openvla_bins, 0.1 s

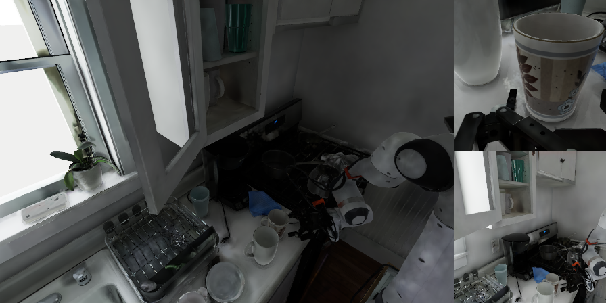R 258 329 948, -96 21 15, 1 -54 84, 87. Camera 855, 0 -83 -56

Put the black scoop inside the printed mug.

138 124 129 128 133 114 255
